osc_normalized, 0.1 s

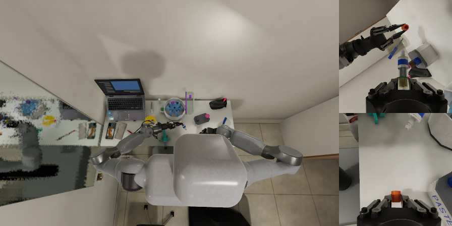R 304 -187 51, 11 38 -92, 99 -13 6, 21. L 375 -25 164, 27 -94 -20, 49 32 -81, 24. Camera 29 41 1296, 36 2 -93, 2 -100 -2

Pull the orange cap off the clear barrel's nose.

[-0.012, -0.048, -0.030, -0.054, 0.054, 0.081, 1.00, 0.000, 0.000, 0.000, 0.000, 0.000, 0.000, 1.00]
